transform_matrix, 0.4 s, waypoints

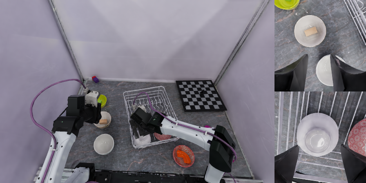R 233 35 124, 44 22 -87, 45 -90 0, 76. L 260 285 237, 72 -16 -68, -21 -98 0, 39. Camera -120 47 885, 65 3 -76, 5 -100 0
right matrix: 0.778 0.446 0.443 0.233 0.387 -0.895 0.222 0.035 0.495 -0.001 -0.869 0.124; gripper: 0.076
left matrix: 0.661 -0.214 0.719 0.260 -0.142 -0.977 -0.161 0.285 0.737 0.005 -0.676 0.237; gripper: 0.039

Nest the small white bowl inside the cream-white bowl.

right matrix: 0.775 0.445 0.449 0.236 0.383 -0.895 0.226 0.045 0.503 -0.003 -0.864 0.110; gripper: 0.077
left matrix: 0.669 -0.212 0.712 0.260 -0.142 -0.977 -0.158 0.285 0.730 0.005 -0.684 0.237; gripper: 0.040
